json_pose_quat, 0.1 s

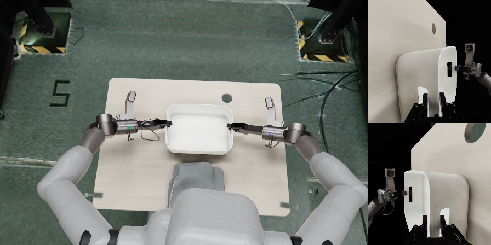R 464 -132 84, 22 90 -37, 0 -38 -92, 21. L 465 126 84, 22 -90 -36, -1 -38 93, 21. Camera 33 49 1286, 35 1 -94, 4 -100 0
{"right": {"position": [0.464, -0.132, 0.084], "rotation": [0.553, -0.826, 0.060, -0.094], "gripper": 0.021}, "left": {"position": [0.465, 0.126, 0.084], "rotation": [0.556, 0.824, 0.058, 0.094], "gripper": 0.021}}

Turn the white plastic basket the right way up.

{"right": {"position": [0.463, -0.144, 0.086], "rotation": [0.551, -0.826, 0.061, -0.098], "gripper": 0.032}, "left": {"position": [0.464, 0.137, 0.086], "rotation": [0.556, 0.823, 0.061, 0.097], "gripper": 0.032}}
